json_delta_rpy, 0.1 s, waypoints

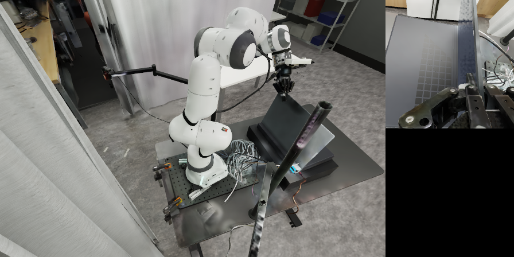R -494 -103 342, 10 69 -71, 97 8 21, 7. Camera 184 469 957, -21 -64 -74, -95 31 0

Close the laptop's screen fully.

{"arm": {"position": {"x": -29.0, "y": 0.9, "z": -12.4}, "rotation": {"roll": 2.5, "pitch": -7.3, "yaw": -0.2}, "grip": 0.00}}
